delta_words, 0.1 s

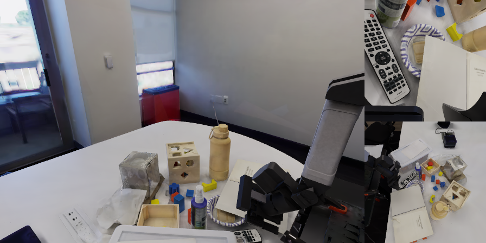R 248 533 521, -28 76 58, 30 -50 81, 69. Camera 619, -1 37 93, 100 2 0

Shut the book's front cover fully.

R right 33 down 7 near 1 tipnear 1 cw 2 tipright 7 open 2
